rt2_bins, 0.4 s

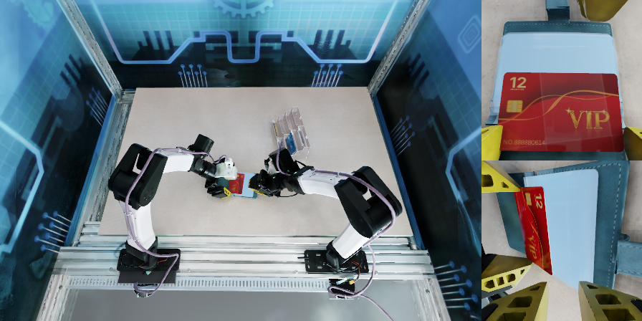R 246 -39 42, 12 67 -73, -12 -72 -68, 22. L 282 48 15, -9 -70 -71, -99 12 0, 84. Camera -159 -6 953, 50 1 -87, 1 -100 -1

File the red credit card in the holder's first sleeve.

0 127 128 128 128 127 127 195 128 128 128 128 128 128 55
